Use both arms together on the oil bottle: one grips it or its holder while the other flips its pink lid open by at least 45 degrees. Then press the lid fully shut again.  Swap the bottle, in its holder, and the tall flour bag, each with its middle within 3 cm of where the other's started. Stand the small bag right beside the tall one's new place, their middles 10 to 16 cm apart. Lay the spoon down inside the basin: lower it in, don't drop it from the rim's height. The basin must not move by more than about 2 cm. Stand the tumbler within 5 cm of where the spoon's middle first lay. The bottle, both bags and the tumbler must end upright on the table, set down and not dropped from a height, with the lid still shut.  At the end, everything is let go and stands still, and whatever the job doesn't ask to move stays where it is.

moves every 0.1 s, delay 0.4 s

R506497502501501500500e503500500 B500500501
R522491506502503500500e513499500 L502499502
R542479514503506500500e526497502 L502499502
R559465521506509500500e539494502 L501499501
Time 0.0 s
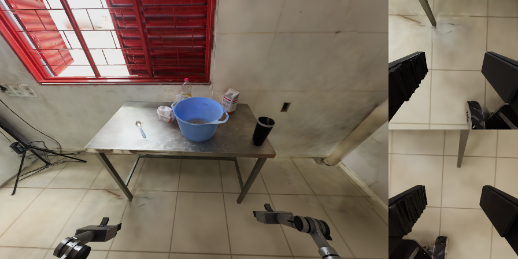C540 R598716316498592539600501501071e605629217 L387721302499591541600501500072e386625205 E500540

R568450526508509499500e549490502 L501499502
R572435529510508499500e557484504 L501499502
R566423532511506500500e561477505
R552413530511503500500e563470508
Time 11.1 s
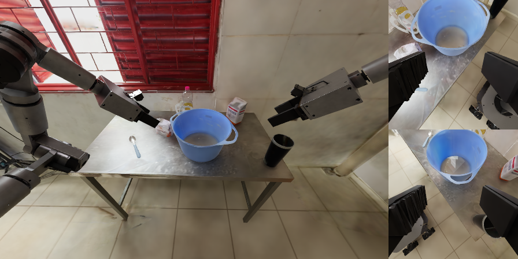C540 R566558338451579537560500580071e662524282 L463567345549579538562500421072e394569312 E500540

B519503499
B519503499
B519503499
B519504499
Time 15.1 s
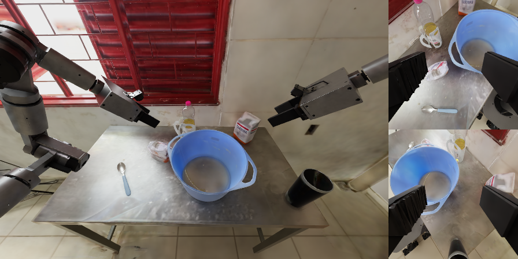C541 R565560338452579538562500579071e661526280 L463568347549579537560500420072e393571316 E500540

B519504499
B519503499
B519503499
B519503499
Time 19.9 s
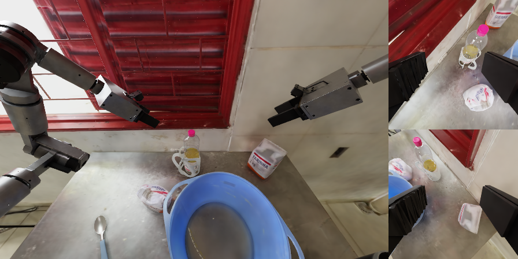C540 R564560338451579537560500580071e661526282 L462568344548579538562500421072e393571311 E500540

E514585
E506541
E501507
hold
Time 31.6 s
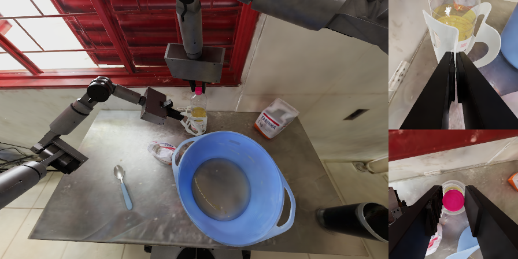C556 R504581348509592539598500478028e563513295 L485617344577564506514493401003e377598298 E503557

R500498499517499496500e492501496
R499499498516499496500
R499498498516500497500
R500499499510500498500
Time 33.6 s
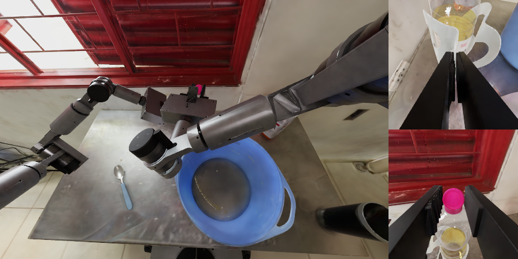C556 R503578346521517596598501478028e545525285 L485617344577564506514493401003e377598298 E503557

hold
R500501502492500502500
R501502503483500503500
R502500503482500504500
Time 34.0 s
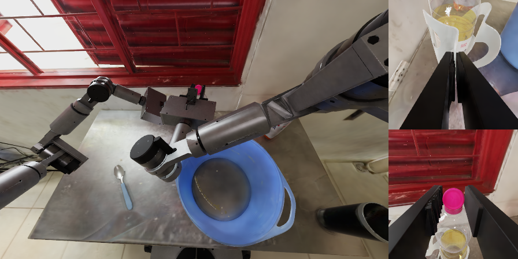C556 R503578346522513597598500478028e545528286 L485617344577564506514493401003e377598298 E503557

R501500503482500505500e523492517
R502499504483500504500e523497516
R501502502482500504500
R501502502482501504500
R502501503482501504500
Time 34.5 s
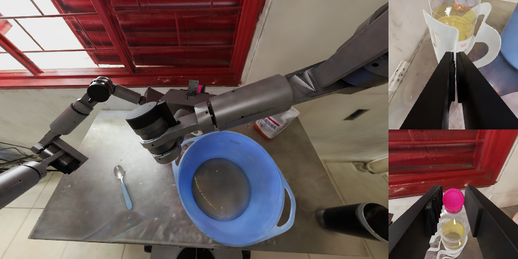C556 R503578347520532593598500478028e550523289 L485617344577564506514492401003e377598298 E503557

R501502502481500504500
R501501503482500504500
R500502502482500504500
R501503501482500504500
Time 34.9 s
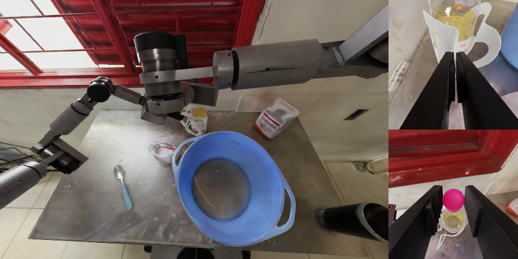C556 R503579347517560578598500478028e559520295 L485617344577564506514493401003e377598298 E503557

R501503501482500504500
R500503501482500504500
R500503501482500504500
R500503500482501504500
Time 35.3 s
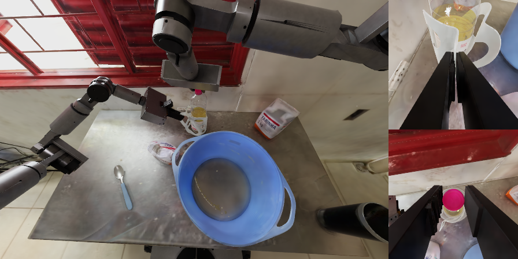C556 R503580348514578561598500479028e564520298 L485617344577564506514492401003e377598298 E503557

R500502500489501502500
R500502500
R500502500500500500540
R500501500500500500540
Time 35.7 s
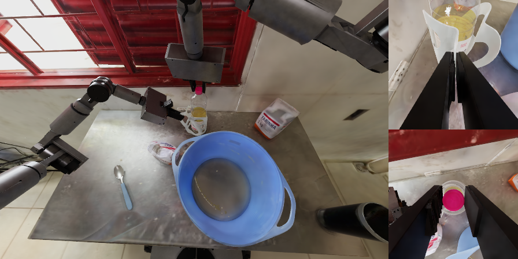C556 R504581349507594534598500479028e564521298 L485617344577564506514492401003e377598298 E503557

R500501500500500500519
hold
hold
hold
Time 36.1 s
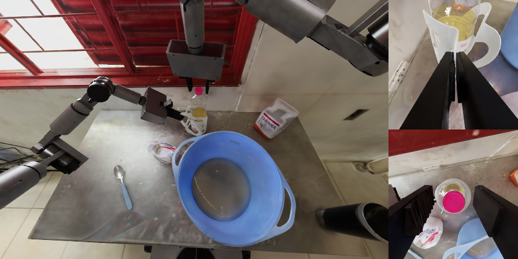C556 R504581349507596529598500479061e562522297 L485617344577564506514493401003e377598298 E503557

hold
R500494500
R500488500
R500486500
R500485500
R500486500
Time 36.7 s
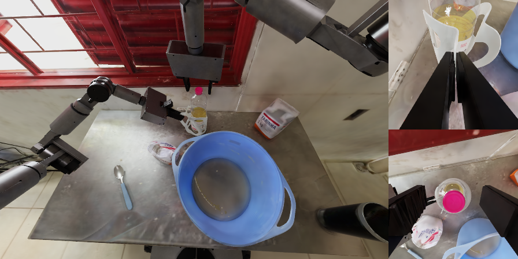C556 R504581349507596528598500478071e562521297 L485617344577564506514493401003e377598298 E503557

R499486500
R499490500
R499496500
hold
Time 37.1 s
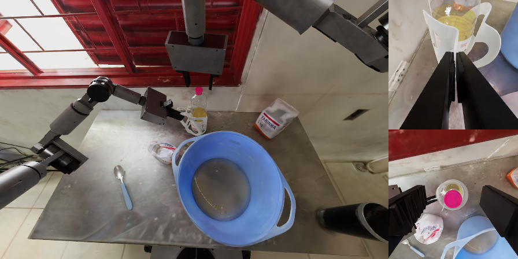C556 R504576349506596528598500478071e560519295 L485617344577564506514493401003e377598298 E503557

hold
hold
R502496502501499500500e504498502
R509487507502496501500e515493506
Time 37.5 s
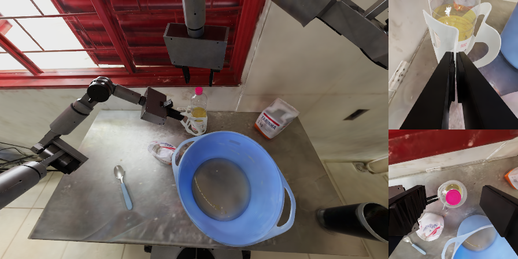C556 R504573349506596528598500478071e559517294 L485617344577564506514493401003e377598298 E503557

R518476513503493502500e529487511
R528469515504491502500e540483512
R537467513504490501500e550480512
R547470508503489500500e558479509
R551477501502489499500e562481505
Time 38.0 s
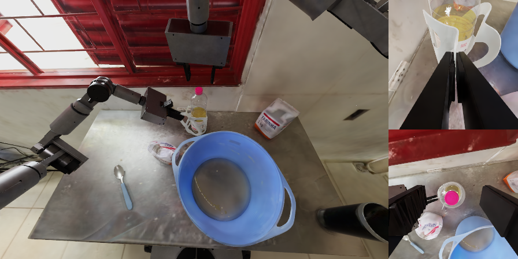C556 R505570349505595529598500481071e561516295 L485617344577564506514493401003e377598298 E503557

R554484494501489499500e564484500
R552491488499490499500e560488496
R545497486497492498500e549492494
R535501486497494499500e537495493
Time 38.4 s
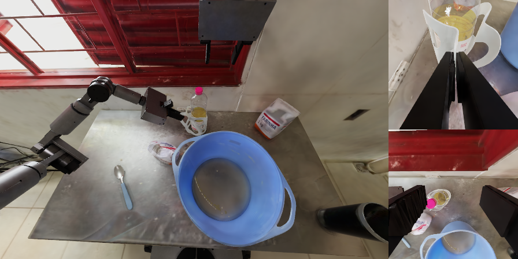C556 R520557354499594534600502497071e582507299 L485617344577564506514493401003e377598298 E503557

R521501490499497500500e524498495
R509500497e509500498
hold
hold
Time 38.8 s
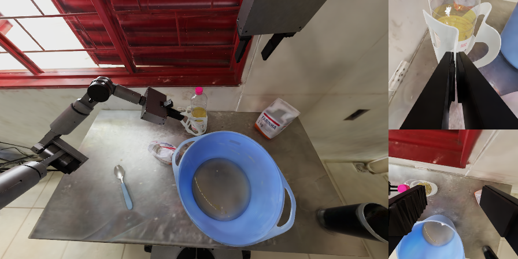C556 R543553349495595532599500514071e608502298 L485617344577564506514493401003e378598298 E503557

hold
hold
R507504504500498499500e506501500
R525515514502495499500e524505498
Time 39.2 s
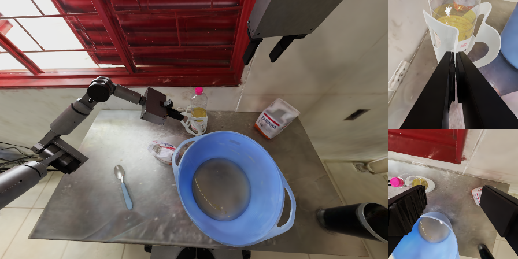C556 R547554347495595531599501516071e615502297 L485617344577564506514493401003e377598298 E503557

R547531520503491498500e547511493
R563547517503487497500e562516486
R572559509501486499500e570522478
R568564492499485500500e567525472
R558564479498487501500e559525468
R541553475497490502500e544522472
